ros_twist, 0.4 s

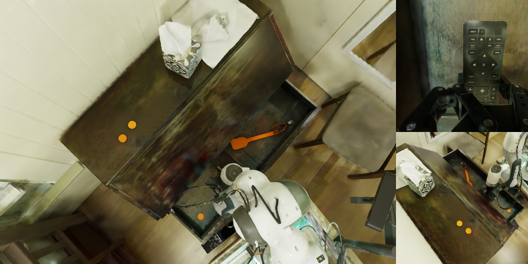R 360 -54 62, -1 0 -100, 98 18 -1, 52. Camera 408 80 1576, 14 -10 -98, -60 -80 0

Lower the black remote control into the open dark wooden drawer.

twist: {linear: {x: 0.000, y: 0.001, z: -0.032}, angular: {x: 0.00, y: 0.00, z: 0.00}}
gripper: {position: 0.012}
